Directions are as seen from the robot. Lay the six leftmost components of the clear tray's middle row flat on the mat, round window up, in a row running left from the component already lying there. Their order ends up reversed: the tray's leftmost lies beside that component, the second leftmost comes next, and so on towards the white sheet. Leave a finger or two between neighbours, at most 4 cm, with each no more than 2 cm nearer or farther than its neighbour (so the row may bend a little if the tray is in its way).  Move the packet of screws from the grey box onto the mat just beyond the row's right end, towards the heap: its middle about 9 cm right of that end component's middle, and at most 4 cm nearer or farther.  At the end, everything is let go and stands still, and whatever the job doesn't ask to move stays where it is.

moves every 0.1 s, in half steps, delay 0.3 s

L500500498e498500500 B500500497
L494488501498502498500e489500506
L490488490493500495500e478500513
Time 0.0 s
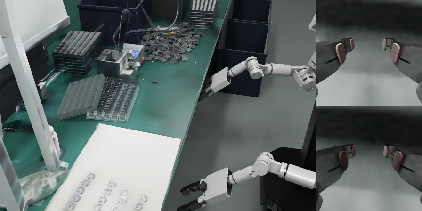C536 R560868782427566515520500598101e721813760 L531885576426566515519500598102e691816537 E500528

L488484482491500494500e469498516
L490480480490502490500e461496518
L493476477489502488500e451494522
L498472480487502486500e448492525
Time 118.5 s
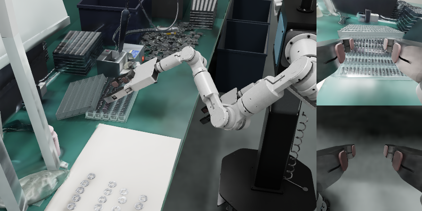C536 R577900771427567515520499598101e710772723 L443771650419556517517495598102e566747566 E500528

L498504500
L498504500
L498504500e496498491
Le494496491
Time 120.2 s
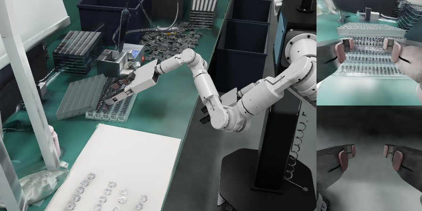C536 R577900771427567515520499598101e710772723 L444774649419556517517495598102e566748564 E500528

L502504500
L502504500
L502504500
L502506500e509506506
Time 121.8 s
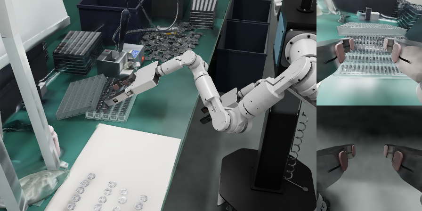C536 R577900771427567515520499598101e710772723 L444775649419555518518495598102e568750564 E500528

L494500501
hold
L496500499
L494502501
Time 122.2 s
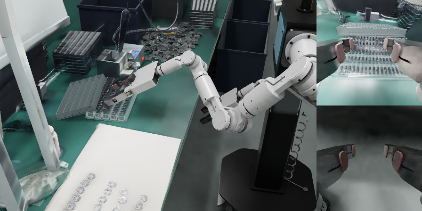C536 R576900771427567515519499598101e710772724 L443775649419555517517495598102e568749564 E500528

L494502501
L496502499
hold
hold
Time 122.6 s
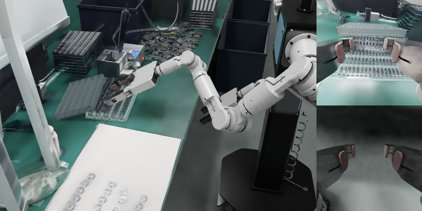C536 R576900771427567515519499598101e710772724 L442775650419555517517495598102e568749564 E500528

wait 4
L502498500
L504498499
hold
hold
L498500500
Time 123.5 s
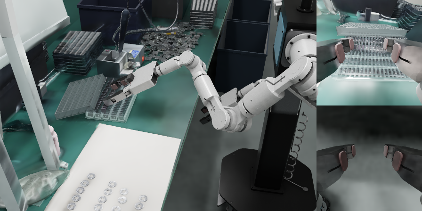C536 R576900771427567515519499598101e710772724 L442775650419555518517494598102e568749564 E500528

L496502501
hold
hold
hold
L502500498
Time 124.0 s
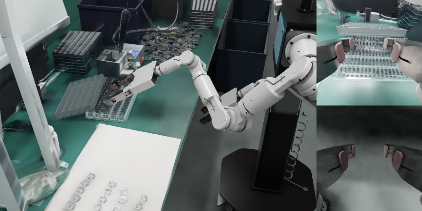C536 R576900771427567515519499598101e710772724 L442775650419555517517495598102e567749564 E500528

L504498497
hold
hold
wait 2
L498494500
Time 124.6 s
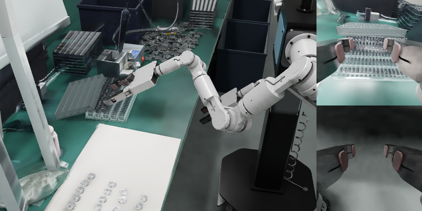C536 R576900771427567515519499598101e710772724 L442775650419555518518494598102e567749564 E500528

L494488503
L493486503
L494488499
L496492501
L498496500
hold
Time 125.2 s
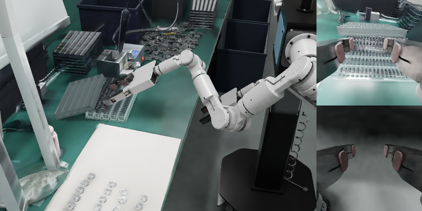C536 R576900771427567515519499598101e710772724 L442775649419556517517494598102e567748564 E500528

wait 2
L508490498502498491500
L518482497504496481500
L512478498505496485500
L510486498499498484500
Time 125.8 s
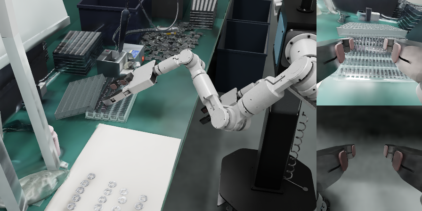C536 R576900771427567515519499598101e710772724 L442775649421559517516494598102e566746566 E500528

L516494497493500477500e456424515
L514492499495500474500e451410512
L507490495493500475500
L506500497497500486500
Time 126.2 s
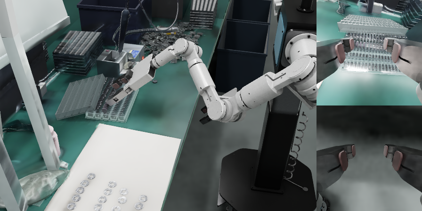C536 R576900771427567515519499598101e710772724 L447773649431571516513491599102e561737570 E500528

L502506502
L504514499500500498500e488488482
L502514498e484480479
L497508495
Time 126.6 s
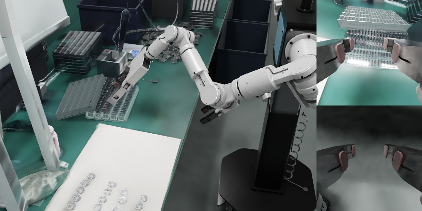C536 R577900771427567515520499598101e710772723 L449775648440579514512492599102e555725572 E500528

L500508498
L502506500
L506504499
L507502496e494496489
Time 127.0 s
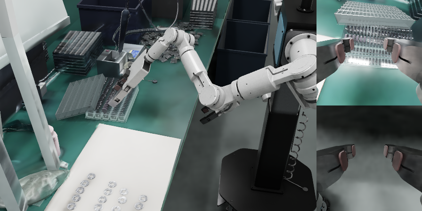C536 R577900771427567515520499598101e710772723 L448776648440579513512493599102e554725570 E500528

L507500496e493494487
L505498497
L506498499
L506498499
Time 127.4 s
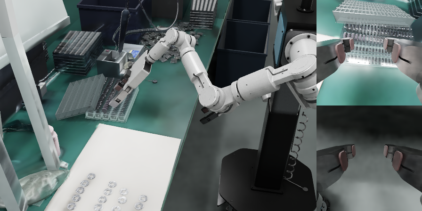C536 R577900771427567515520499598101e710772723 L449777648440579513512492599102e554725569 E500528

L506500499
L506500499
L505500497
L504500497
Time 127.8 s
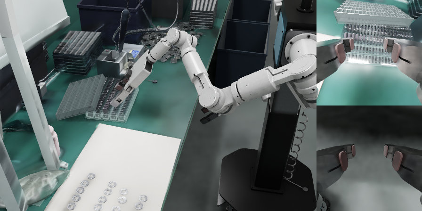C536 R577900771427567515520499598101e710772723 L450776648440579513512492599102e553725568 E500528

L504500499
L506500499
L506502499
L506502499
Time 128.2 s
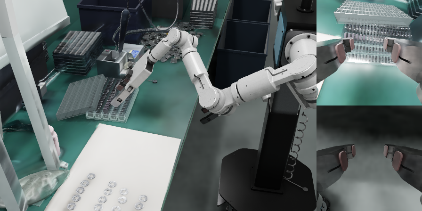C536 R577900771427567515520499598101e710772723 L451776648440579514513493599102e553726568 E500528

L504500499
L504500499
L506502499
L506502499
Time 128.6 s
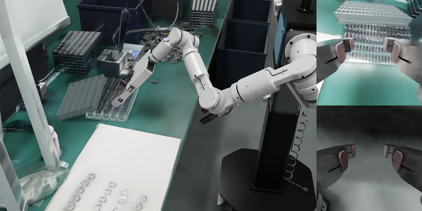C536 R577900771427567515520499598101e710772723 L452776648440578514513493599102e554727567 E500528

L506500499
hold
hold
hold
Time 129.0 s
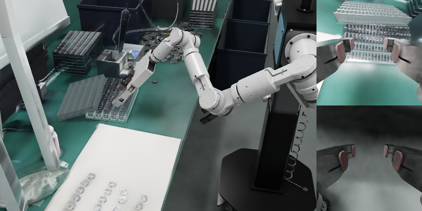C536 R577900771427567515520499598101e711772723 L453776648439578514513492599102e554727567 E500528

hold
L496490501501500504500
L490480502500500508500
L488478500500500508500
L488474502502500508500
L484484501501500514500
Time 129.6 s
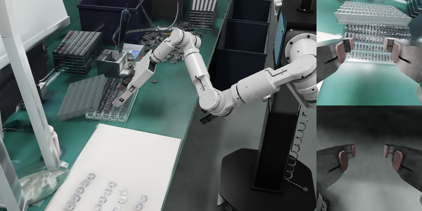C536 R577900771427567516520499598101e711772723 L453775647438577513513493599102e554728566 E500528

L482494502502500518500
L486502501501500516500e524544495
L488504500500500512500e523540504
L490506502500500510500
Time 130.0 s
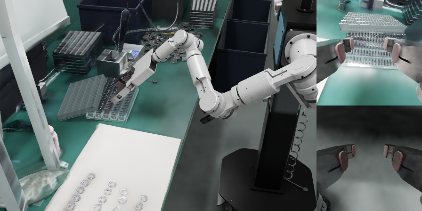C536 R577900771427567516520499598101e711772723 L449771647429569514513494599102e555732565 E500528

L491504504500500508500
L488502502501500506500
L488500500501500506500e518524507
L490502500499500506500e520526510
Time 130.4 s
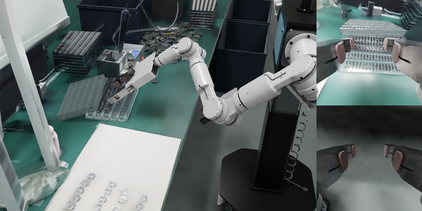C536 R577900771427567516520499598101e711772723 L447771648425564514514494599102e559737564 E500528

L495506503501500506500
L494502501
L494500501501500504500
L492498502
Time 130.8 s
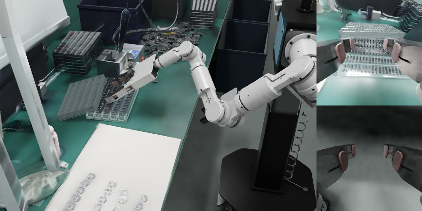C536 R577900771427567515520499598101e710772723 L444771649421560515514494599102e561741564 E500528

L494502501499500504500e514514507
L496500501e516516509
L500506502
L498504500
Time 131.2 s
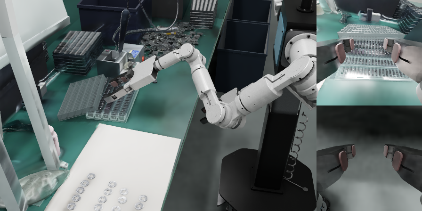C536 R577900771427567515520499598101e711772723 L443771649419557515514494599102e562743564 E500528

L496504499
L498504500
L498502500
L498504500
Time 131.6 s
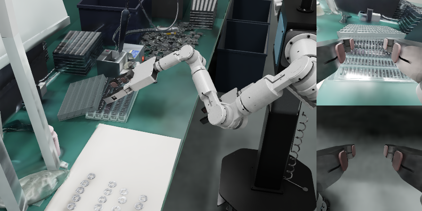C536 R577900771427567515520499598101e711772723 L442772649419557515514494599102e563744565 E500528

L498504500500500502500e511512502
L496504501e511512504
L498506500
L498502500
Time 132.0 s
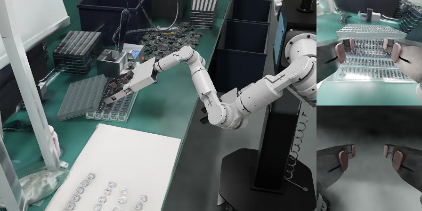C536 R577900771427567516520499598101e711772723 L442773649419556515514494599102e564745565 E500528

hold
hold
hold
hold
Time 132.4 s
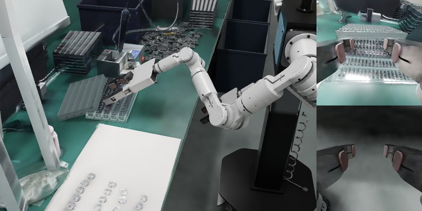C536 R577900771427567516520499598101e711772723 L441774649419557515514494599102e565746566 E500528

hold
L500498502
L500504502
L502508502
L504510499
L506512499
L504508499
L498504500
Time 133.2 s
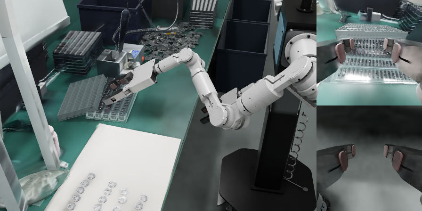C536 R577900771427567516520499598101e711772723 L442775650419557515514494599102e565746566 E500528

L496504501
L496504501
L494504501
L496502501
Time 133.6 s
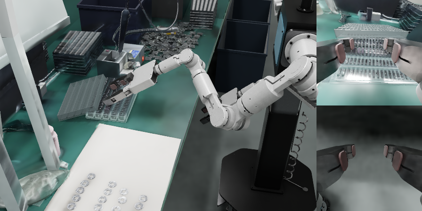C536 R577900771427567515520499598101e710772723 L441775650418556515515495599102e566747566 E500528

hold
L504500497
L505498497
L502500500
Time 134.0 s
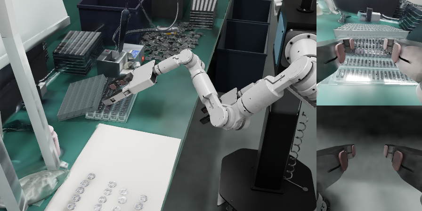C536 R577900771427567515520499598101e710772723 L441775650418556515515495599102e566747565 E500528

hold
L498502500
L498502500
L498502500
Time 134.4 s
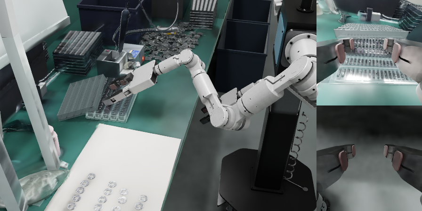C536 R577900771427567515520499598101e710772723 L441775650418556515515494599102e566747565 E500528

hold
L502498500
L504498499
L500494500
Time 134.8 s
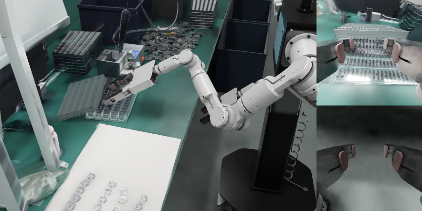C536 R576900771427567515520499598101e710772723 L441775650418556515515495599102e566747565 E500528

L496490501
L494488501
L494488501
L498494500
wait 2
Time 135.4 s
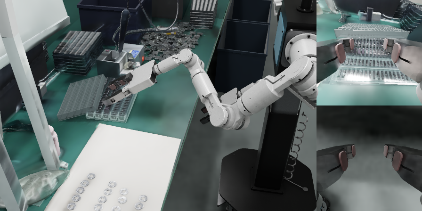C536 R576900771427567515520499598101e710772723 L440775649419556515514494599102e565746566 E500528

hold
L502496500
L506494499
L506500499
L504506499
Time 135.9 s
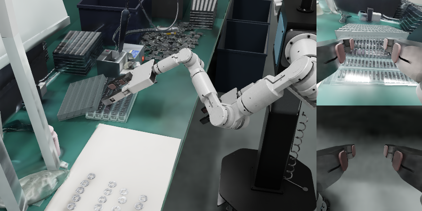C536 R576900771427567515520499598101e710772723 L440775649419556515514494599102e565746566 E500528

L504510499
L504512499
L504510499
L500506500
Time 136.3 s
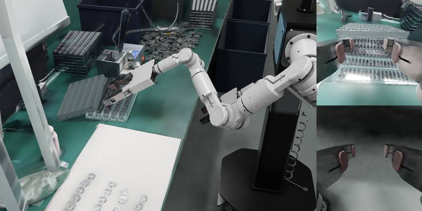C536 R576900771427567515520499598101e710772723 L441775649419557514514495599102e565746566 E500528

L496504501
L494504501
L494504501
hold
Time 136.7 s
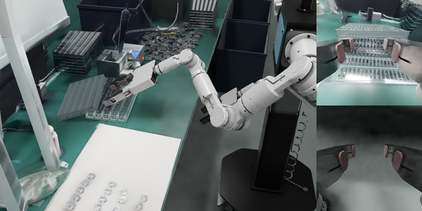C536 R576900771427567515520499598101e710772723 L441775649418556515514495599102e566747565 E500528

hold
L502500500
L506498499
L504498499
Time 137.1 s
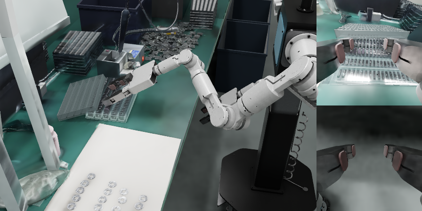C536 R576900771427567515519499598101e710772724 L441775649418556515514495599102e566746565 E500528

hold
L498502500
L496504501
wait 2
L504500499
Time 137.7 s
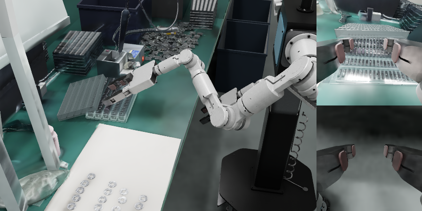C536 R576900771427567515519499598101e710772724 L441775649418556515514495599102e566747565 E500528

L506498497
L500492500
L494490501
L493488503
L494488501
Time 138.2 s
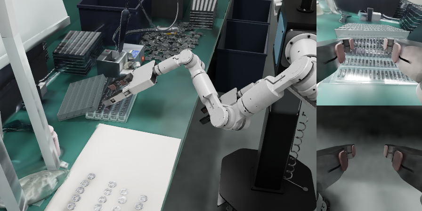C536 R576900771427567515519499598101e710772724 L441775649418556515514495599102e566746565 E500528

L498492500
hold
hold
hold
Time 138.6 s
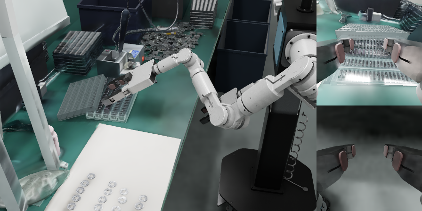C536 R576900771427567515519499598101e710772724 L440774649419556515514494599102e565745566 E500528

L505498503
L507496505
L507500505
L504506501
L504512499
L506512499
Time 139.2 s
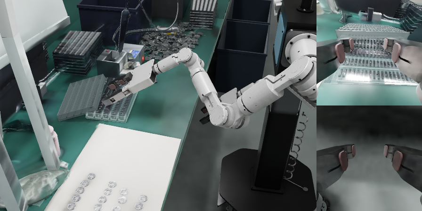C536 R576900771427567515519499598101e710772724 L441775649419557514514495599102e565746566 E500528

L504508499
L498506500
L496506501
L496506501
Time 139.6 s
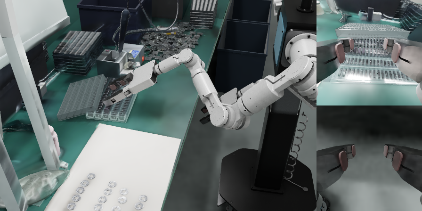C536 R576900771427567515519499598101e710772724 L441775649418556514514495599102e566746566 E500528

L496504501
hold
hold
L502500500
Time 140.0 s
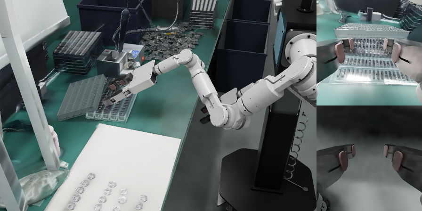C536 R576900771427567515519499598101e710772724 L441776650418556515514495599102e566746566 E500528

L504498499
hold
hold
L498502500
L496504501
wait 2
L502498500
L504496499
L500492500
L494488503
L494488501
L494488501
L496492501
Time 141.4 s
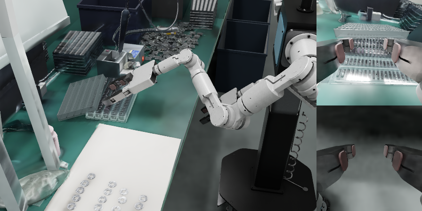C536 R576900771427567515519499598101e710772724 L441776650419556515514494599102e566746566 E500528

L498494500
L500498500
hold
hold
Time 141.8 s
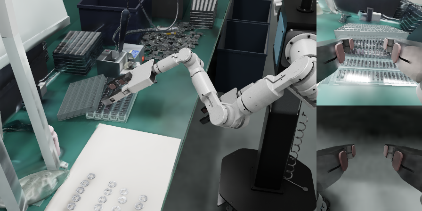C536 R576900771427567515519499598101e710772724 L440775650419556515514494599102e565745566 E500528

L504494499
L510492498
L508498498
L504506499
L504512499
L504512499
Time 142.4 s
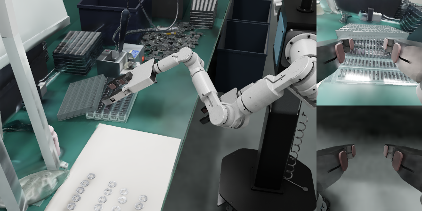C536 R576900771427567515519499598101e710772724 L441774649419557514513494599102e565745566 E500528

L504508499
L500504500
L496506501
L494506501
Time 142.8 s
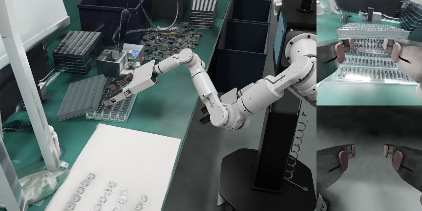C536 R576900771427567515519499598101e710772724 L441775649418556514514495599102e566746566 E500528

L494504501
hold
hold
L504498499
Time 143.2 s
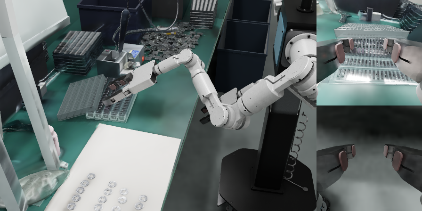C536 R576900771427567515519499598101e710772724 L440776650418556515514495599102e566746566 E500528

L506498499
hold
hold
L498502500
L496502501
